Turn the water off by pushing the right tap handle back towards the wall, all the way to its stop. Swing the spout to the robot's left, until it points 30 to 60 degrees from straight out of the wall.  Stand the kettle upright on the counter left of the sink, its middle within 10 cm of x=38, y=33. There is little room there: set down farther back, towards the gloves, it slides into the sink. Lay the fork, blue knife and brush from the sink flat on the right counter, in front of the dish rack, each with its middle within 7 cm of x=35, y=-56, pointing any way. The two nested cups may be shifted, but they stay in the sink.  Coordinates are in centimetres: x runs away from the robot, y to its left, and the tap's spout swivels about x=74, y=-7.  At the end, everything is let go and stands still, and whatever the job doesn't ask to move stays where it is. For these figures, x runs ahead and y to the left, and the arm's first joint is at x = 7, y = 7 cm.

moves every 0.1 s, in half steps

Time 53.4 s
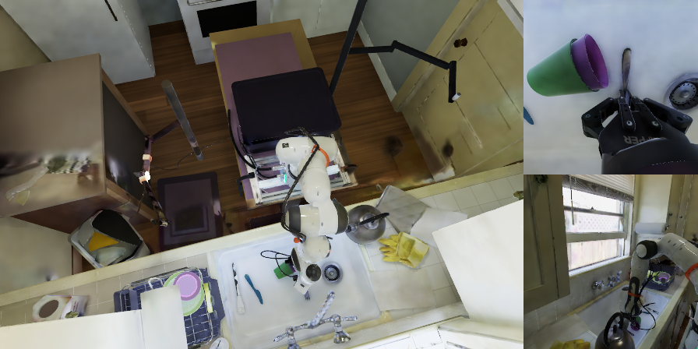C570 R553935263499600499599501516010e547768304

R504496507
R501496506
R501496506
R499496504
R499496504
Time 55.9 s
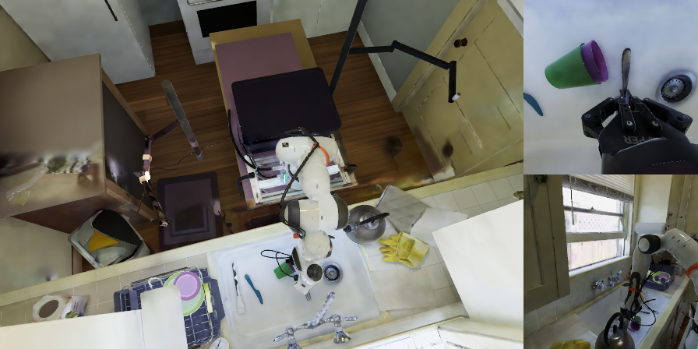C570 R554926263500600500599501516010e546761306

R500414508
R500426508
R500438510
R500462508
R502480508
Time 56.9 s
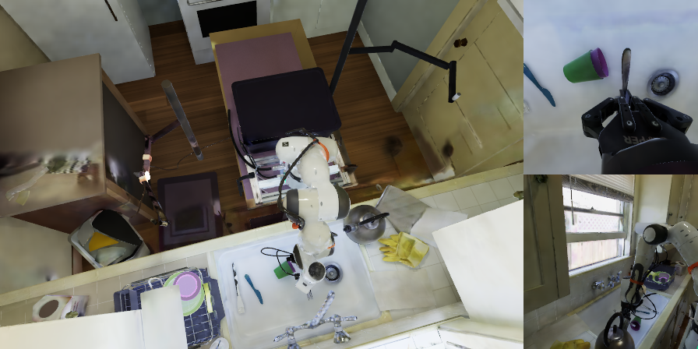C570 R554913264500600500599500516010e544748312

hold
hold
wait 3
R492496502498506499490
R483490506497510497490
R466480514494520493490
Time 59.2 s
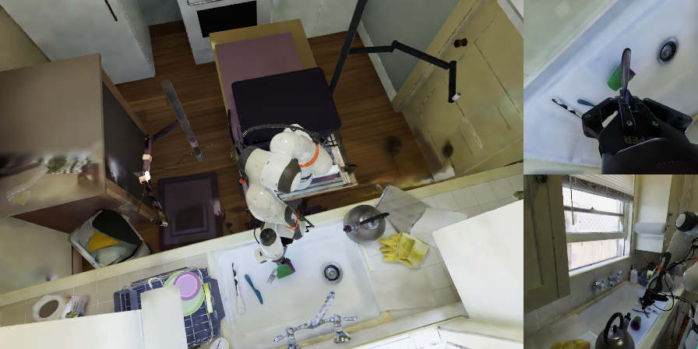C570 R519893279517596479587475458010e504735340

R451460520491536488490
R442458522491538488490
R437458521489540488490
R445462518491536488490
R437462519490538486490
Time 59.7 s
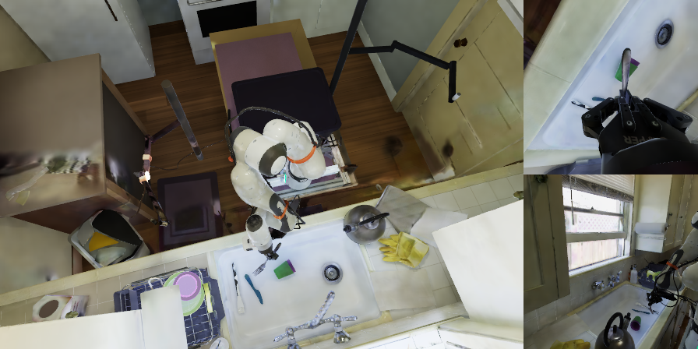C570 R507887284519594470574466442010e494733356

R431462521490542484490
R444472516490536486490
R440476515490538484490
R437480511489542482490
R455486501492534483490
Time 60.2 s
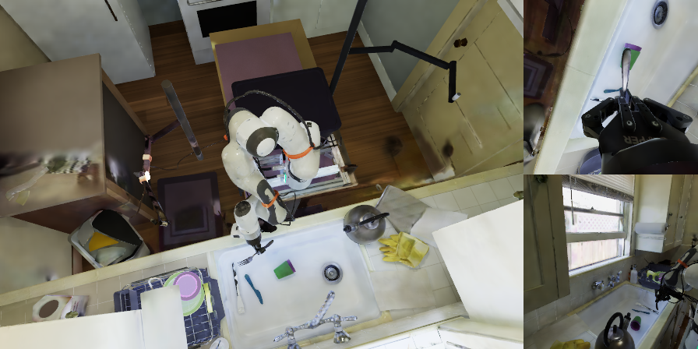C570 R494881290517591461558459430010e489733373

R445488501489538482490
R436490501487542480490
R421490498487548479490
R406492496484550477490
R423494488487540480490
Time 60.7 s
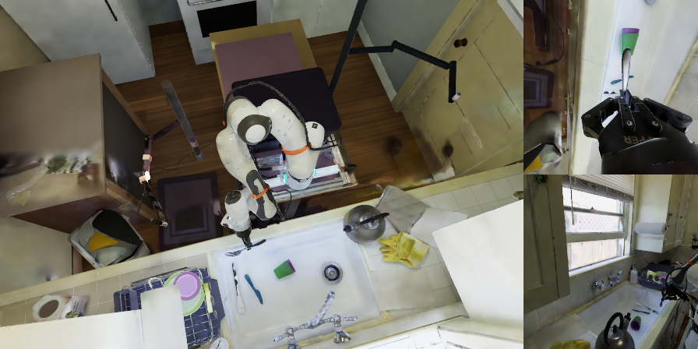C570 R481879294514587452536451421010e485736387

R421496480488532482490
R415498473490528484490
R412498470492524485490
R403500466493518487490
R400502462496514491490
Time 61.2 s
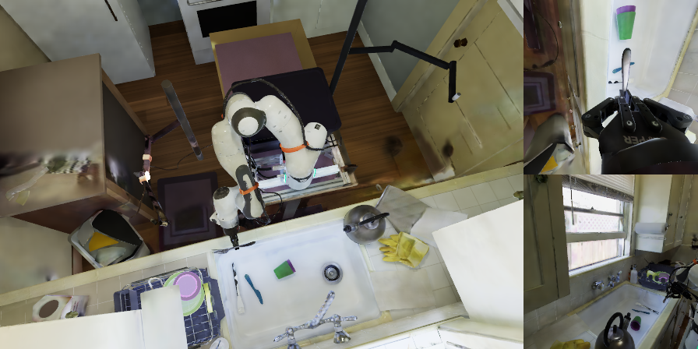C570 R467878294512584448525446419010e482742396

R396502459496510491490
R417504462496508493490
R416504461496508493490
R414508461496506493490
R403510458496506493490
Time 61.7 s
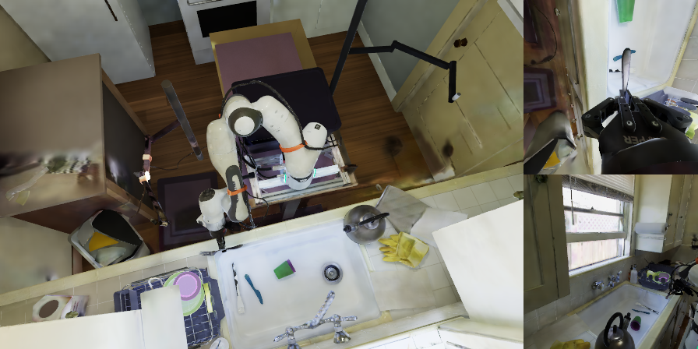C570 R452878291512584447522446419010e479746398

R420510460497504495490
R418512458497504495490
R414514457497504495490
R403516458497504495490
R422518465497504495490
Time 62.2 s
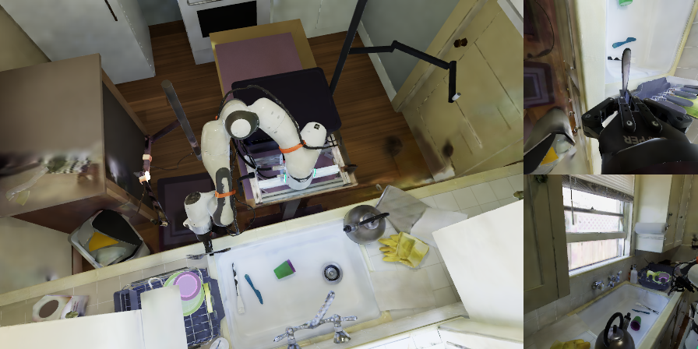C570 R437876287512584446522445419010e476751396

R420524466499504494490
R422526467499504494490
R425526469499504494490
R430530467
R441534469
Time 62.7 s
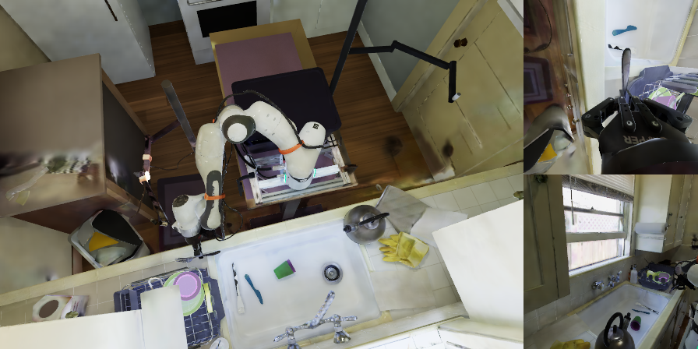C570 R425876284512583446521445420010e473756394

R452536471
R462542472
R471544474
R478544477
R483538479
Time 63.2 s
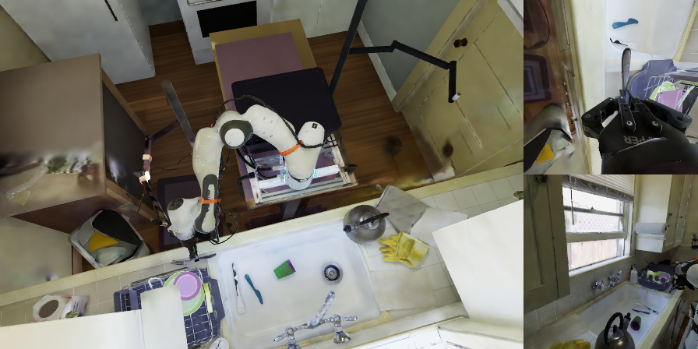C570 R421879281512583445521444420010e471760392

R485538481
R488538482
R489542482
R489542482
R490536484
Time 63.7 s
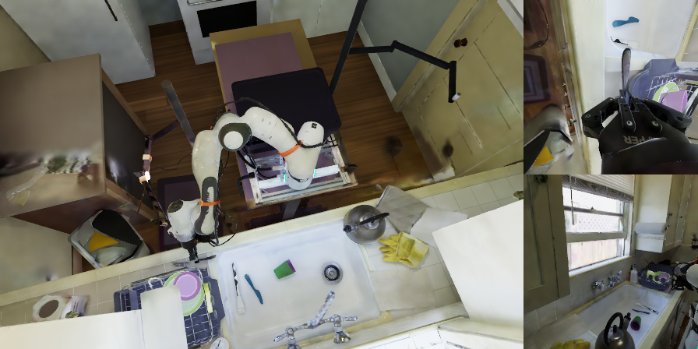C570 R421882279513583445521444420010e470762390

R488532486
R489528490
R487526491
R490526492501504498514
R490526492501504498514
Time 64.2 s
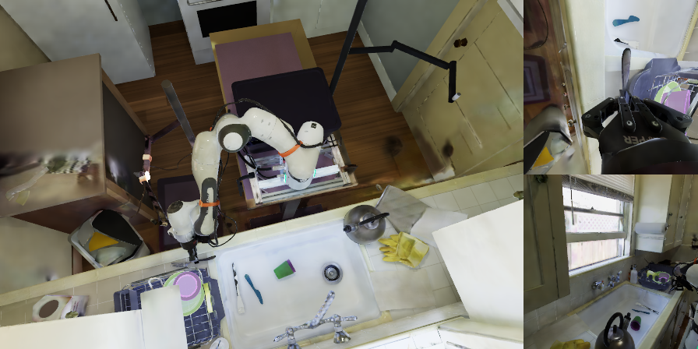C570 R420883279513583445520444420014e469763389

R492524492501502498513
R494516491
R497508495
hold
hold
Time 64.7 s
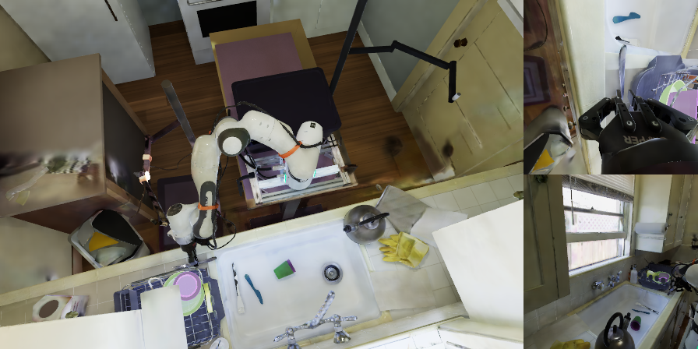C570 R419886277513583446519444419023e469765387

R501498504
R503498503
R503498503
R503498503
R503498503
R503498503
R503498503
R503498503
R503498503
R502498501
R502498501
R502498501
R502496501
R502498501
R502498500
R504498499
R504498499
R501484506
R501468512
R510454522
R517446529
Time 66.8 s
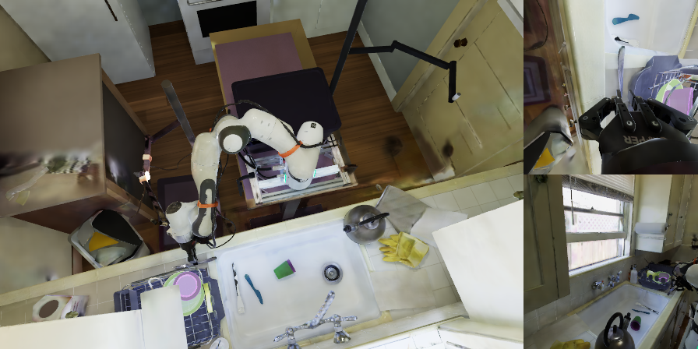C570 R419882279513583445519444420023e470763389

R549458531
R573474532
R572488524
R576492519
R578494518
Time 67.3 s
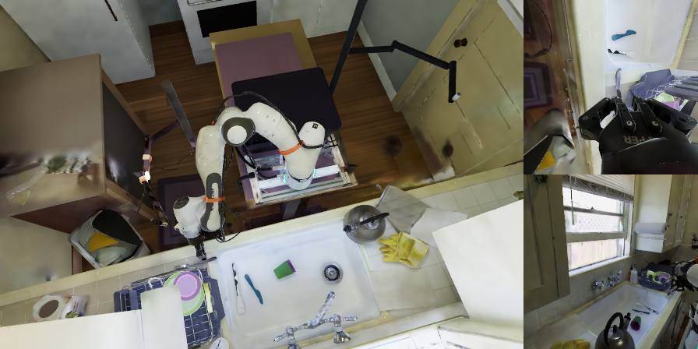C570 R431879284515583446520444419023e473755393

R587492518
R565490513
R567488513501508504500
R568486508503514503500
R578486508506518501500
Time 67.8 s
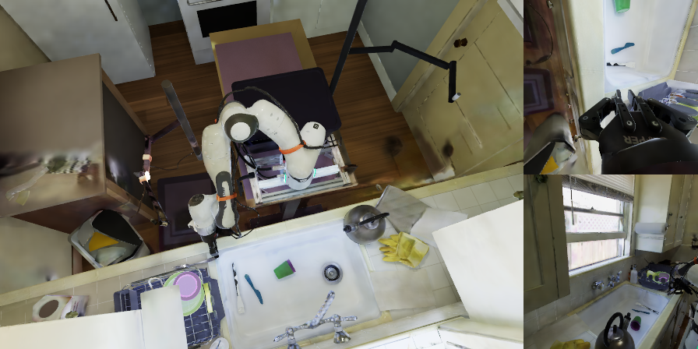C570 R446880286515583446518444419023e476749393

R587488504510526500500
R589488501516532498500
R578490498518532500500
R576492498521536501506
R573490497523540501506
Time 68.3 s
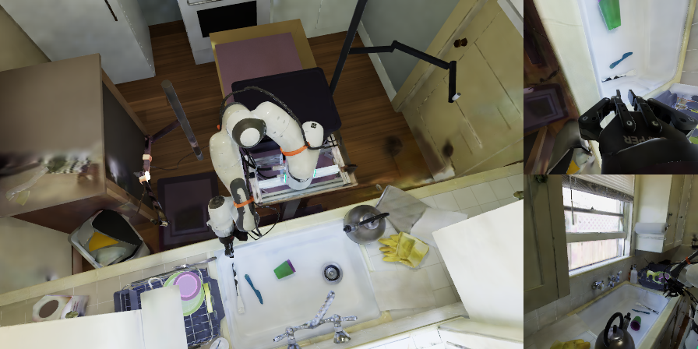C570 R464881286510587451501451413027e482740383

R561490498519536502500
R562494491521538501500
R563500487523544501500
R560514475524548498504
R560520461524550498505
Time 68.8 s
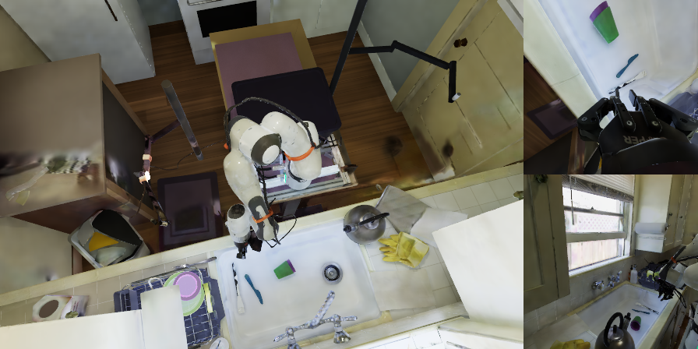C570 R479884286504593464477466409031e493732362

R548532445522550499507
R537542433522550499500
R515530441513536501500
R507542435512534499508
R501556434513536495508
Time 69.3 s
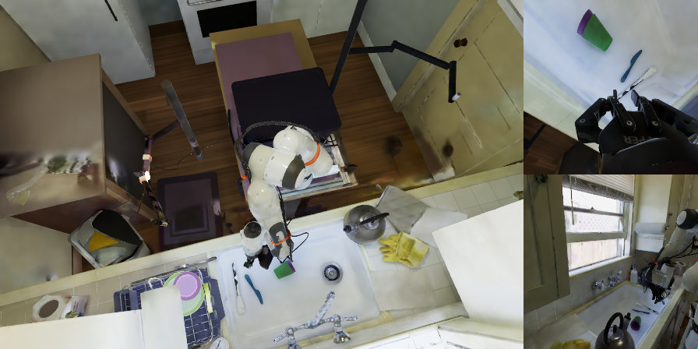C570 R487889279497597476454478414041e509732339

R495562437513532493506
R497574427513532493500
R494588423515532494500
R490592426515532494500
R487598421516534496500
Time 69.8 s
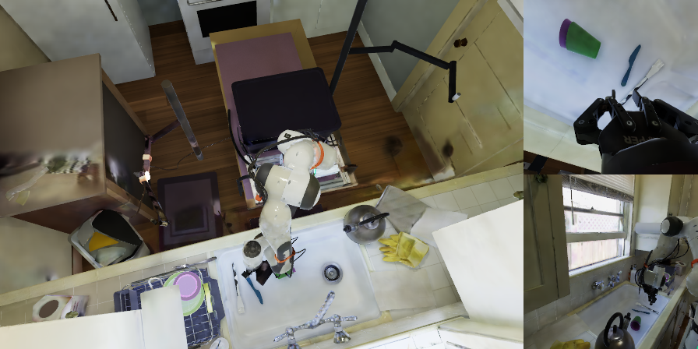C570 R488899270498599486436488424044e520739324

R488598423516532496500
R485594430516530498500
R485574446510520500500
R485568454510518500500
R487560462508516500500
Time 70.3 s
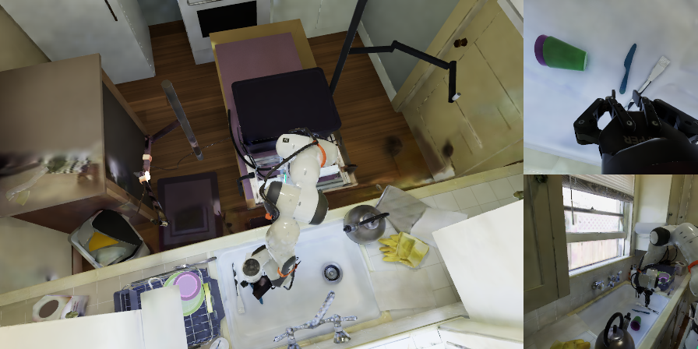C570 R487909261499600494425495434044e528750314

R487556464508516500500
R490552465508512500500
R492550469508510500500
R493546473506508501500
R492544475506508501500
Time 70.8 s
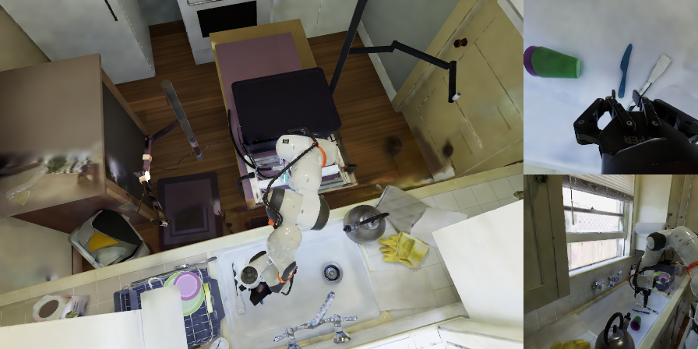C570 R486913257501600497420499440044e529756310

R492544477506508501500
R492544477507508502500
R493540481507506502500
R494536485505502503500
R495532489
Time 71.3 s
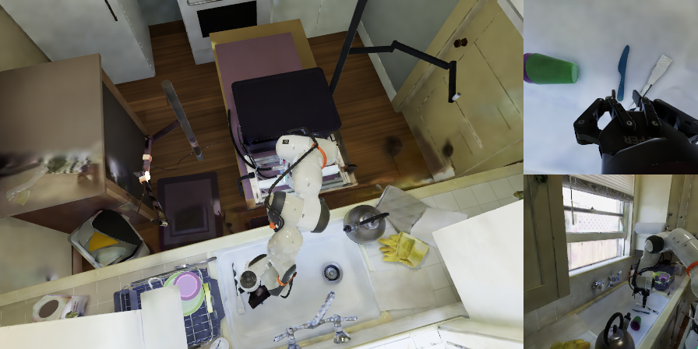C570 R486915254501600498418500443044e530760308

R496528493
R496526493
R497524495
R497524495
R497518497
